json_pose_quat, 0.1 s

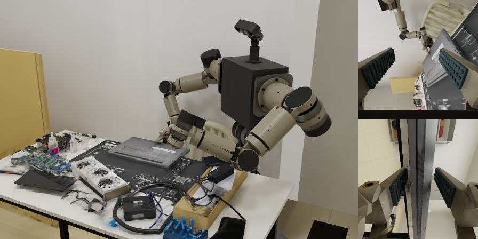R 406 -179 13, 73 68 0, 0 0 100, 40. L 416 125 203, -33 -91 -26, -7 30 -95, 66. Camera 948 1613 831, -32 -88 -34, -94 34 0
{"right": {"position": [0.406, -0.179, 0.013], "rotation": [0.282, 0.284, 0.649, 0.647], "gripper": 0.040}, "left": {"position": [0.416, 0.125, 0.203], "rotation": [0.155, -0.069, -0.790, 0.589], "gripper": 0.066}}

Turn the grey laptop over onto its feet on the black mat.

{"right": {"position": [0.413, -0.174, 0.013], "rotation": [0.284, 0.286, 0.647, 0.647], "gripper": 0.036}, "left": {"position": [0.414, 0.127, 0.203], "rotation": [0.156, -0.069, -0.790, 0.589], "gripper": 0.067}}
